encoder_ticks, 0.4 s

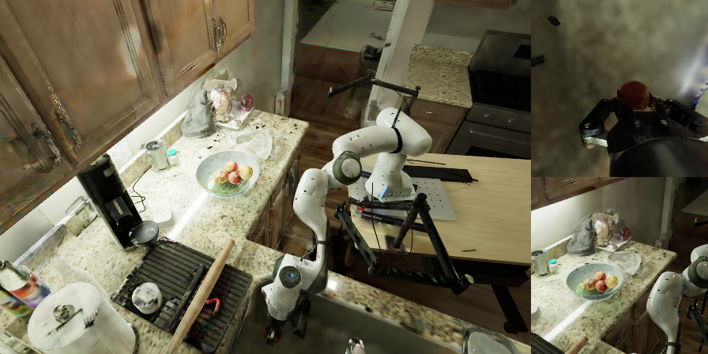R joints 26 93 54 -55 -76 134 93, 452 652 -158, 12 20 -97, 20 95 22, 55. Camera 439 1014 1027, 8 -71 -70, -99 -11 0
2347,3105,2657,1427,1178,3577,3102,55

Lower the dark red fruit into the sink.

2346,3102,2656,1424,1176,3578,3106,55
